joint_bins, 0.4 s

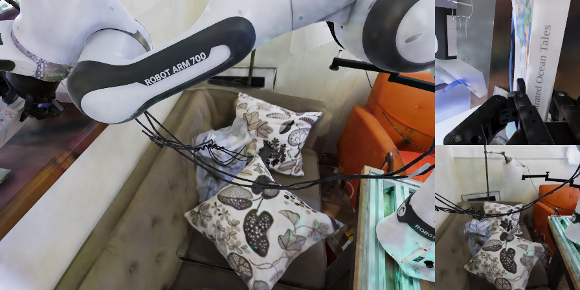R joints 8 42 16 -70 -26 154 -75, 860 295 705, 69 19 -70, -65 -26 -71, 23. Camera 316 479 989, 32 -66 -68, -90 -44 0

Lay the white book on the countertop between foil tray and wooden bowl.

128 127 127 126 128 129 129 116
